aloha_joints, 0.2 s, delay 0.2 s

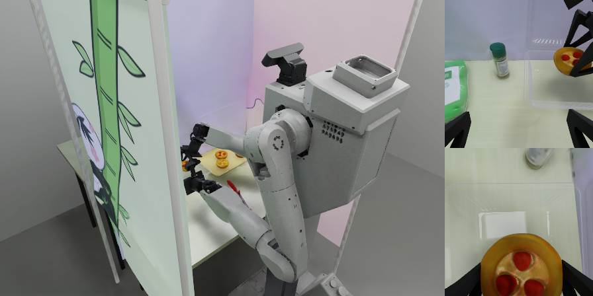R joints -25 2 31 78 56 -35 79, 603 132 101, 14 42 -90, 99 -10 11, 68. L joints -30 3 2 -125 3 26 0, 455 241 150, 93 0 -36, -1 -100 -1, 89. Camera -568 875 1149, 63 -53 -56, -65 -76 0
[-0.521, 0.058, 0.038, -2.183, 0.054, 0.457, 0.003, 0.99, -0.441, 0.040, 0.544, 1.364, 0.978, -0.615, 1.373, 0.75]

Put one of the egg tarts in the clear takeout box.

[-0.521, 0.058, 0.038, -2.183, 0.054, 0.457, 0.003, 0.99, -0.534, 0.089, 0.615, 1.160, 0.942, -0.656, 1.368, 0.63]
